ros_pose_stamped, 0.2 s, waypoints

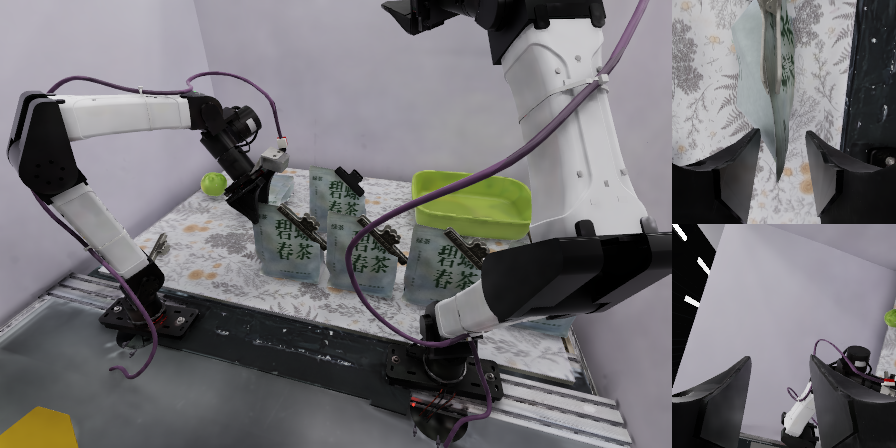R 209 -147 593, 80 58 14, 28 -14 -95, 48. L 202 107 177, -5 -59 -81, -100 4 3, 41. Camera -365 -186 576, 80 17 -57, 20 -98 -1
right_pose: {position: {x: 0.2087, y: -0.1469, z: 0.5932}, orientation: {x: -0.619, y: 0.212, z: -0.435, w: 0.619}}
right_gripper: {position: 0.0484}
left_pose: {position: {x: 0.2017, y: 0.1074, z: 0.1774}, orientation: {x: 0.664, y: -0.681, z: 0.204, w: 0.234}}
left_gripper: {position: 0.0410}

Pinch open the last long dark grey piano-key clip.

right_pose: {position: {x: 0.2086, y: -0.1470, z: 0.5932}, orientation: {x: -0.619, y: 0.212, z: -0.434, w: 0.619}}
right_gripper: {position: 0.0481}
left_pose: {position: {x: 0.2048, y: 0.1126, z: 0.1893}, orientation: {x: 0.655, y: -0.687, z: 0.211, w: 0.234}}
left_gripper: {position: 0.0416}
